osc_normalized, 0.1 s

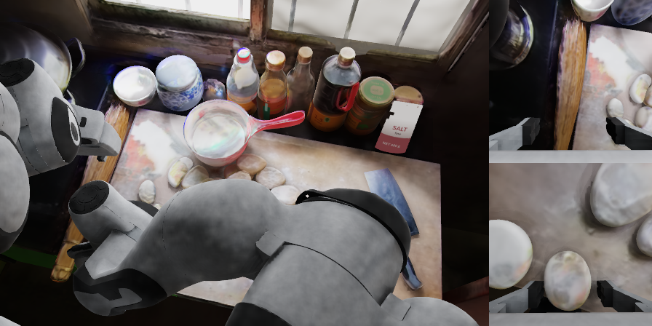R 218 299 18, -17 -8 -98, 39 -92 1, 62. L 401 455 132, 0 0 -100, 17 -99 0, 78. Camera 85 23 889, 44 9 -89, 20 -98 0

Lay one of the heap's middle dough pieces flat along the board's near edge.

[0.000, 0.000, 0.000, 0.000, 0.000, 0.000, -0.62, 0.000, 0.000, 0.000, 0.000, 0.000, 0.000, -1.00]
